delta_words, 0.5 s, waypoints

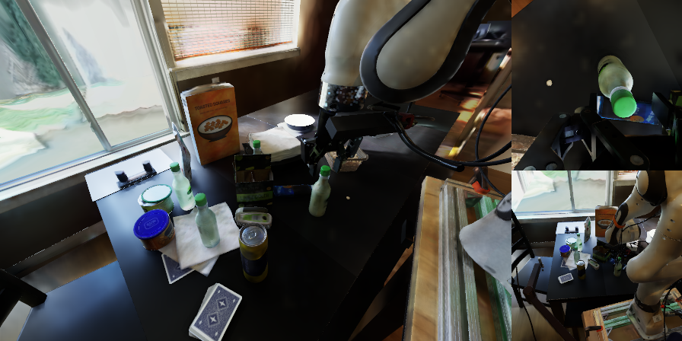R 166 308 402, 0 100 1, -98 0 -18, 59. Camera 467, -2 60 80, 100 4 0

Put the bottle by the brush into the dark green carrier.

R tipaway 0 close 53
